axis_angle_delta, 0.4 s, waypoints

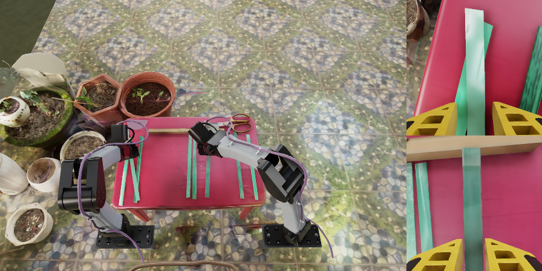R 350 -8 56, 43 4 -90, -4 -100 -7, 14. L 350 344 15, 41 11 -90, 27 -96 0, 25. Camera -92 9 995, 47 1 -88, -1 -100 -1

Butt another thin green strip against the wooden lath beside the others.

right position: -0.7 3.5 -1.1; rotation: 0.11 0.23 0.97 1.9; gripper: 0.0
left position: 0.4 -0.1 0.0; rotation: 0.06 -1.00 0.00 0.1; gripper: 2.5
